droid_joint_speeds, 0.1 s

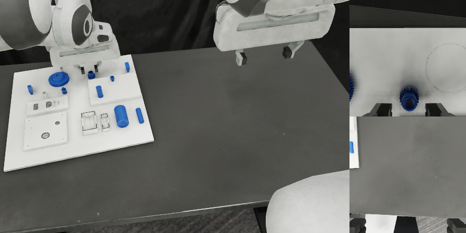R joints 0 -38 1 -158 0 120 45, 334 -242 320, 1 -2 -100, 2 -100 2, 78. L joints -7 51 -3 -87 4 137 29, 694 140 43, -1 1 -100, 8 -100 -1, 32. Camera -122 5 700, 66 -11 -75, -17 -99 0

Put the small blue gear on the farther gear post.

[0.00, 0.00, 0.00, 0.00, 0.00, 0.00, 0.00, 0.00, 0.00, 0.02, 0.00, 0.02, 0.00, 0.01, 0.00, 0.57]
